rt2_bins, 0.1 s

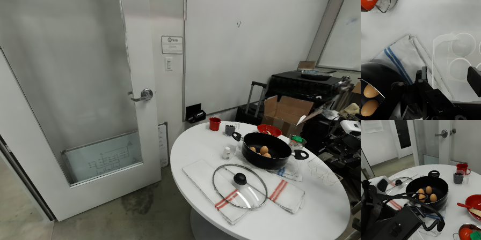R 367 -223 125, 35 -7 -93, -92 16 -36, 54. Camera 346 692 602, 71 -52 -47, -58 -81 2

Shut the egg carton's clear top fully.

0 128 128 132 129 133 128 93
